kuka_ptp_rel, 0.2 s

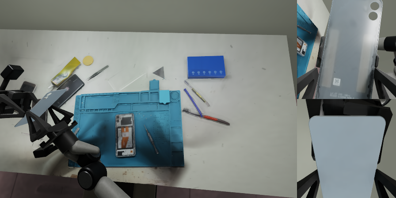R joints 4 41 -50 -129 -104 17 14, 378 65 263, 67 68 32, -51 10 86, 75. L joints -14 43 -5 -113 37 83 -94, 377 96 258, -28 -96 -10, -38 2 92, 76. Camera 277 -301 760, 30 12 -95, 9 -99 -9

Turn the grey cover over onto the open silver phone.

R: PTP_REL {A1 0.09, A2 -0.01, A3 0.01, A4 -0.06, A5 -0.03, A6 -0.02, A7 0.01}
R: GRIP(68.1)
L: PTP_REL {A1 0.10, A2 -0.04, A3 -0.10, A4 0.11, A5 -0.17, A6 0.18, A7 -0.08}
L: GRIP(89.6)
